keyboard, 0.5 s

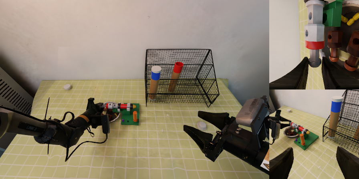R 171 310 159, -59 36 72, 79 4 62, 69. L -181 472 332, 19 48 85, -1 87 -49, 20. Camera 548, -2 73 69, 100 2 0

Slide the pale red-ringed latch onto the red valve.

L> d17 s1 x4
